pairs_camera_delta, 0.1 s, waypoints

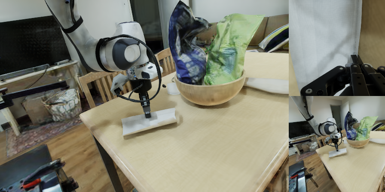R 14 76 665, 19 88 43, -9 -42 90, 2. Camera 385, -17 -89 -43

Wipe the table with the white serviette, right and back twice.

position x=+15 y=+9 z=-26 rotation rx=-0.2 ry=+1.1 rz=+1.3 grip=-2
